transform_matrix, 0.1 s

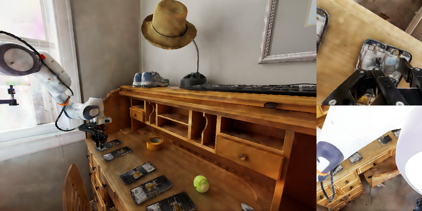R 641 190 189, 0 0 -100, -28 96 0, 30. Camera 232 -642 638, 78 60 -19, 61 -79 0
matrix: -0.959 -0.285 0.003 0.641 -0.285 0.959 -0.003 0.190 -0.003 -0.004 -1.000 0.189; gripper: 0.030

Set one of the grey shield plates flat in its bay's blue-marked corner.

matrix: -0.958 -0.286 0.002 0.640 -0.286 0.958 -0.003 0.190 -0.001 -0.003 -1.000 0.189; gripper: 0.000
